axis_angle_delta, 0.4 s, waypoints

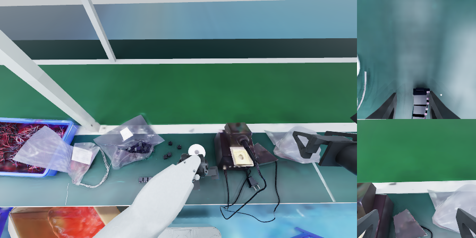R 470 -360 257, 83 -1 -56, -2 -100 -1, 89. L 399 -14 18, 2 1 -100, -100 -2 -2, 37. Camera 305 23 605, 54 0 -84, -1 -100 0

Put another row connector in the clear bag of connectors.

right position: -0.1 0.2 0.0; rotation: -0.91 -0.11 -0.39 0.5; gripper: 9.0
left position: -0.9 -0.8 -0.2; rotation: -0.72 0.63 -0.29 1.0; gripper: 0.0
